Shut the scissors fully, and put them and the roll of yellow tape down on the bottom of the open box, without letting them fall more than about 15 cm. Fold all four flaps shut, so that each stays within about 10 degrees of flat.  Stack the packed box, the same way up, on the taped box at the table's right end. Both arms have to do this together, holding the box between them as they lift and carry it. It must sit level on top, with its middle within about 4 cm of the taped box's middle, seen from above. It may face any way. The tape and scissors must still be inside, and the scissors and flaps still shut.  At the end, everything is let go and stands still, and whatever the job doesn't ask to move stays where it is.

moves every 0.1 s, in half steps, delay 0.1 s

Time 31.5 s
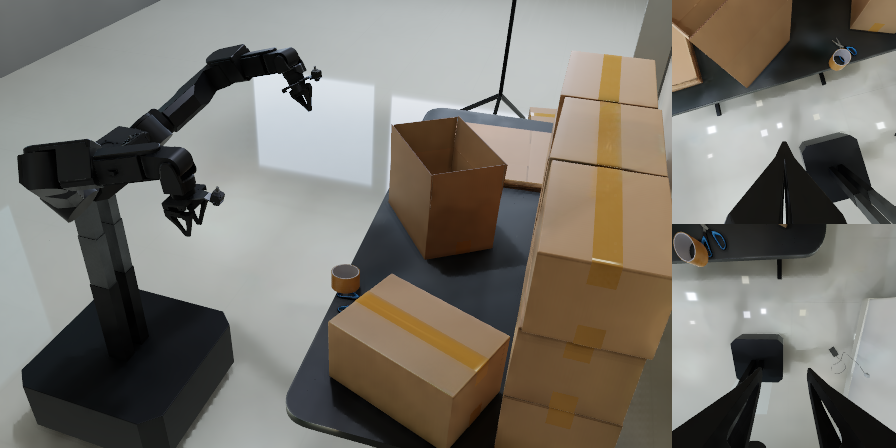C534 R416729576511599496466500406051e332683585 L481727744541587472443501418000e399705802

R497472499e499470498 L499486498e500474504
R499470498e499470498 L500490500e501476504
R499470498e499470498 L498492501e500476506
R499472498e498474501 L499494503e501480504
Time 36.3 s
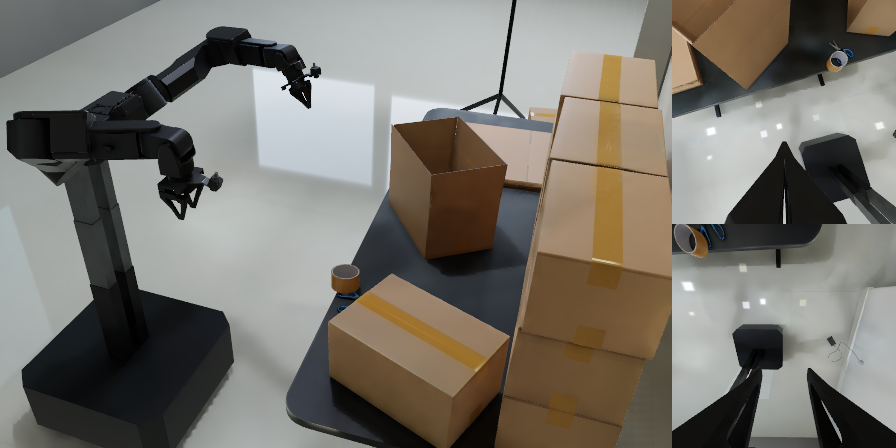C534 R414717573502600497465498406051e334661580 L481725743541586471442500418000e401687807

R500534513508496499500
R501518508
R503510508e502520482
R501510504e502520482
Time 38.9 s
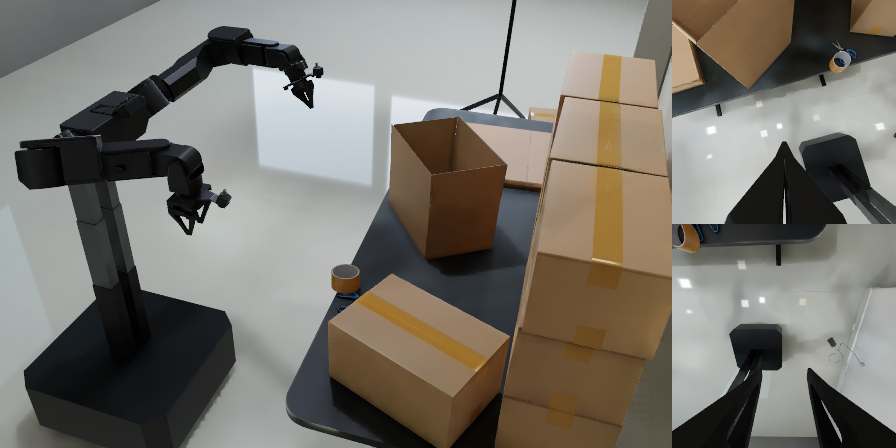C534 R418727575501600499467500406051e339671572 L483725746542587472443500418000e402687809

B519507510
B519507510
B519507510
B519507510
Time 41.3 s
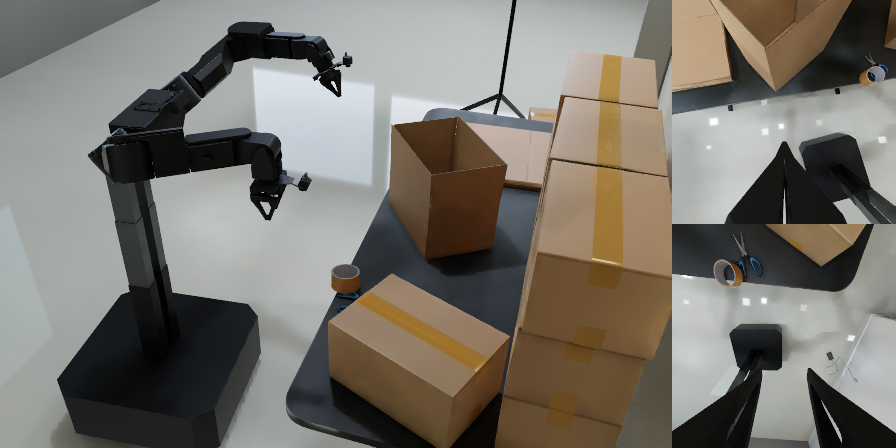C534 R463727592501600499479500402051e385671578 L506725769545587477454500411000e418687821

B519507510
B519507510
B519506510
B520506510
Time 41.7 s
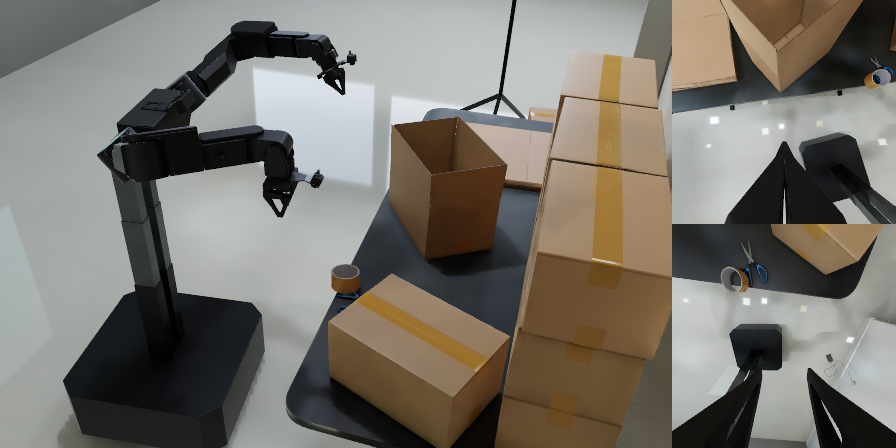C534 R470727595501600499481500402051e393671580 L509725773545587478456500410000e420687823

B520506510
B520507510
B520507510
B519507510
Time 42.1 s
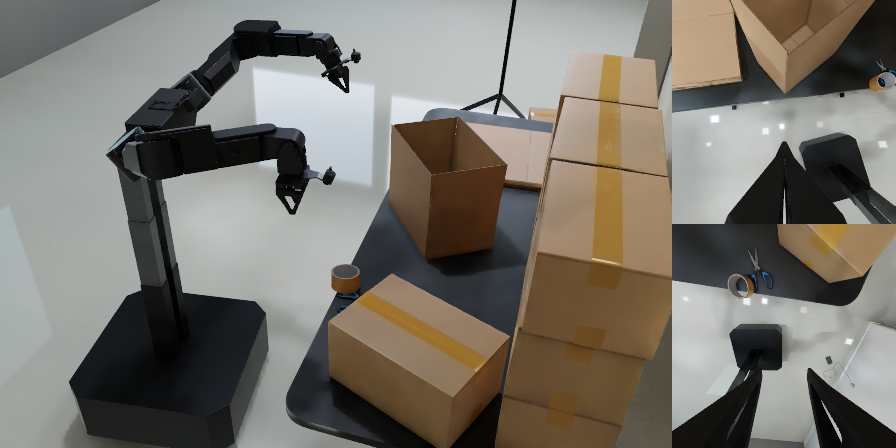C534 R477727598501600499483500401051e400671581 L513725777546587479458500409000e422687825

B519507510
B519507510
B519507510
B519507510
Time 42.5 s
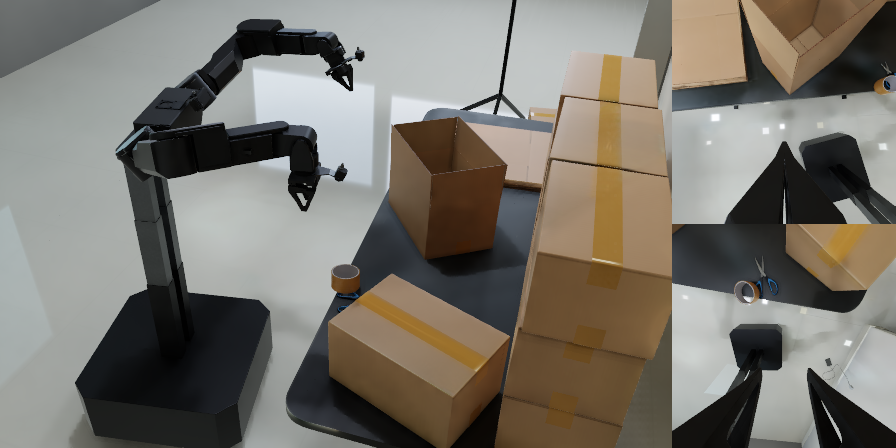C534 R484727602501600499485500401051e408671583 L516725781546587480460500408000e425687828

B519506509
B519506510
B519506510
B520507510
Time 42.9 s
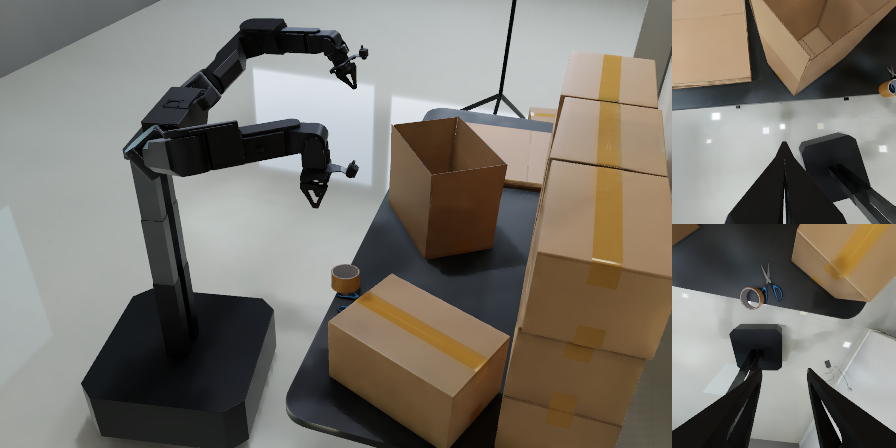C534 R491727605501600499487500401051e415671585 L519725785546587481462500408000e427687830

B520507510
B520507510
B520507510
B519507510
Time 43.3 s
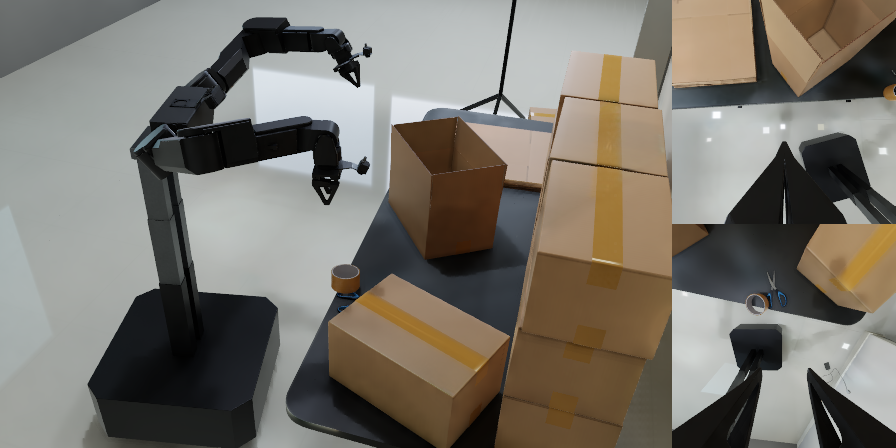C534 R498727609501600499489500401051e423671588 L522725790547587482464500407000e429687832

B519507510
B519506510
B519506510
B519506510
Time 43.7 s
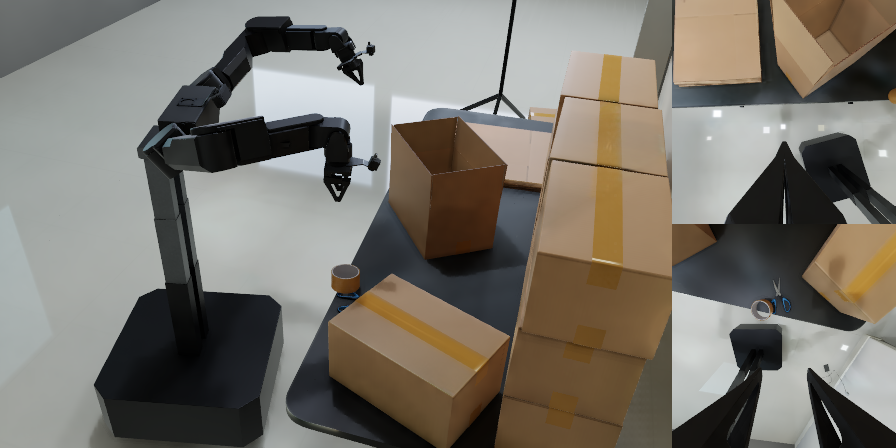C534 R505727613501600499492500400051e430671590 L525725794547587483466500406000e431687835

B519507510
B520507510
B520507510
B520507510
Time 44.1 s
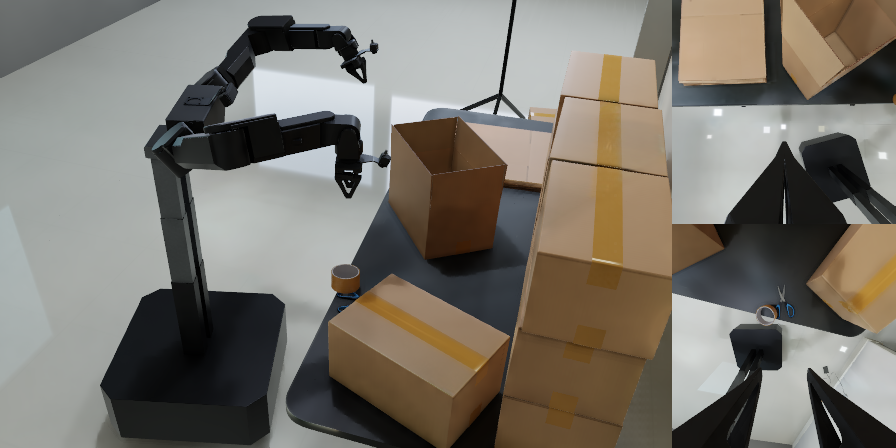C534 R512727617501600499494500400051e437671593 L528725799548587484468500405000e433687837

B520506510
B519506510
B519506510
B519507510
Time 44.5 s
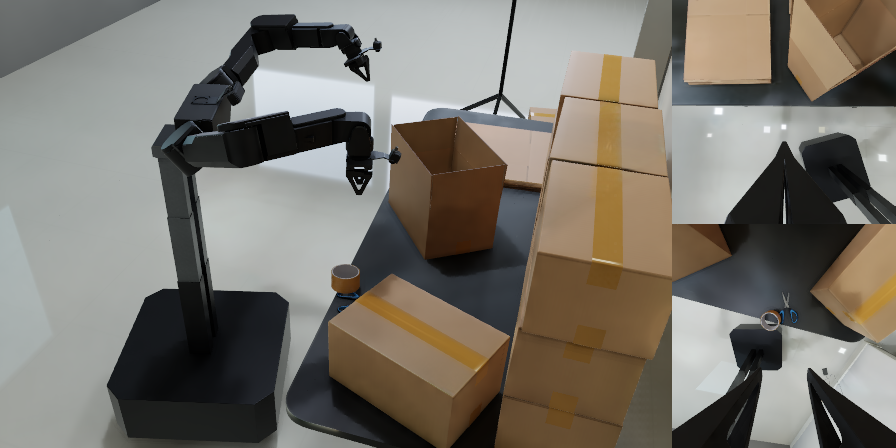C534 R519727621501600499496500400051e445671595 L531725803548587485470500405000e435687840

B519507510
B519507510
B520507510
B520506510
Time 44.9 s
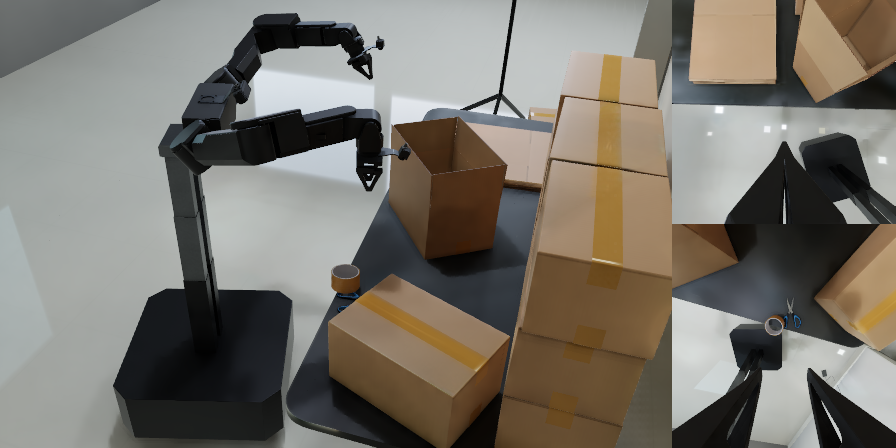C534 R525727626501600500498500400051e452671598 L534725808548587486472500404000e437687842

B520506510
B520506510
B519506509
B519507509
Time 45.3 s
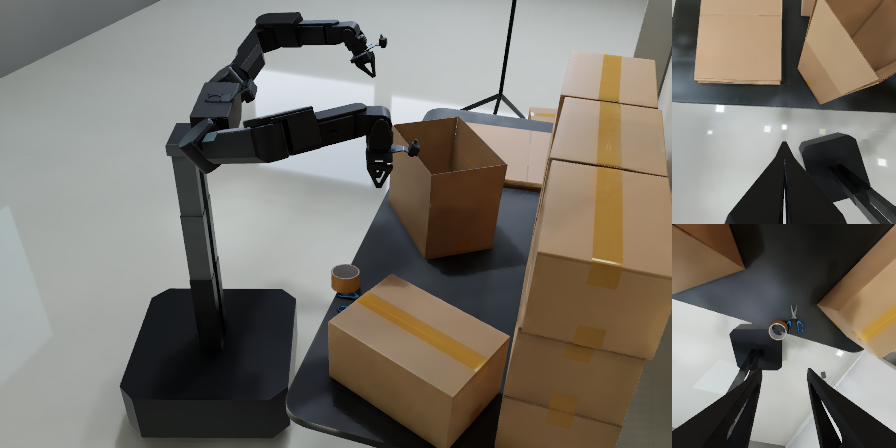C534 R532727630501600500500500400051e459671601 L537725812548587487474500403000e439687845

B519507510
B519507510
B520507510
B520506510
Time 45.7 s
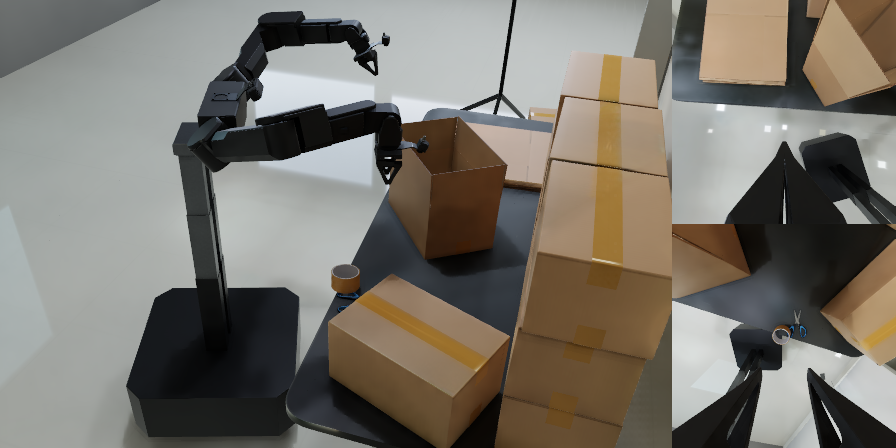C534 R538727635501600500502500400051e466671604 L539725817549587488476500403000e441687848

B520506510
B520506510
B519506510
B519507510
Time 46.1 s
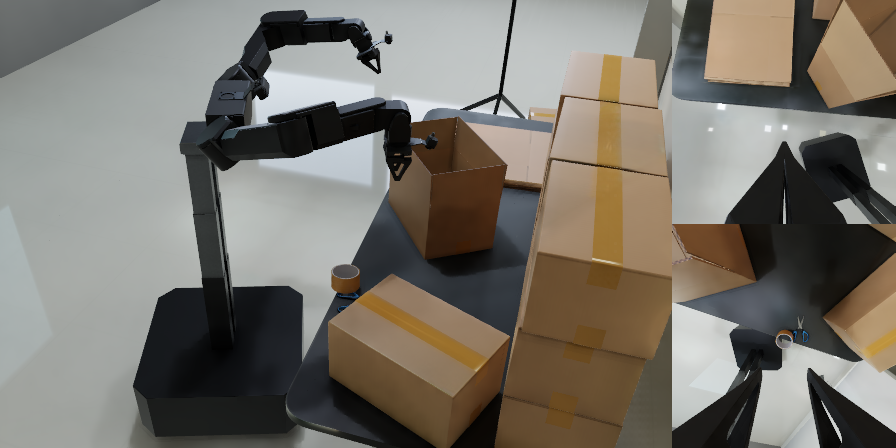C534 R545727640501600500504500400051e474671608 L542725822549587489478500402000e443687851

B519507510
B519507510
B520507510
B520506510
